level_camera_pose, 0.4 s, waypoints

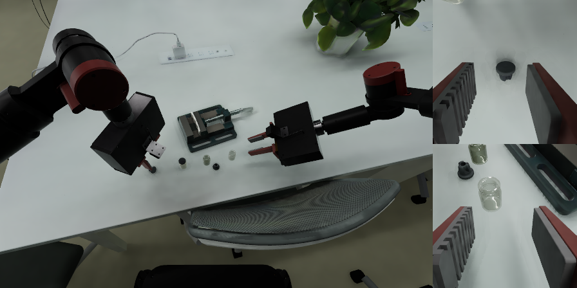R 114 480 280, -81 59 4, 4 0 100, 34. L -149 458 224, 6 100 -2, -37 0 -93, 29. Camera 533, 2 86 51, 100 -2 0
R528620320419559504504500600034 L463614306506600498463500407029

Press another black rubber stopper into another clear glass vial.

L463623306506600498463500407030
